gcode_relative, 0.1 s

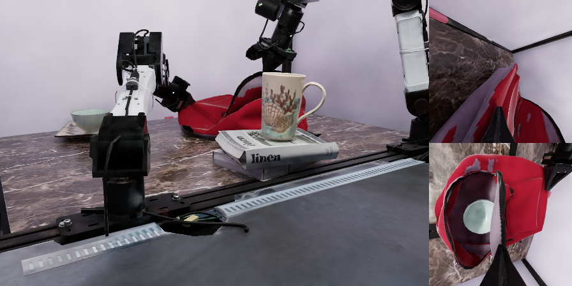R 358 -159 185, 38 16 -91, 90 17 41, 1. L 572 -17 88, 34 -87 -36, -21 -45 87, 0. Camera -552 563 269, 83 -49 -25, -51 -86 -1

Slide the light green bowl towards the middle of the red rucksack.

T1 G91 G1 X-1.1 Y-0.2 Z6.4 A0.3 B-0.9 C0.1 S0.0
